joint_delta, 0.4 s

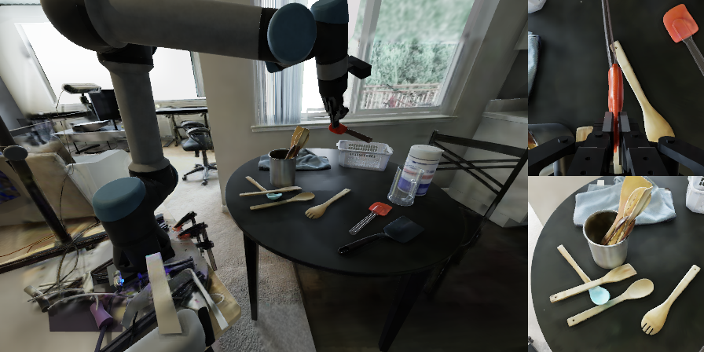R joints -225 -84 92 -115 -67 -9, 582 -258 364, 46 8 -88, -45 -83 -31, 3. Camera 3 -568 496, 59 67 -46, 74 -67 -3

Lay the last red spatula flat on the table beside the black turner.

R416658519281562457497
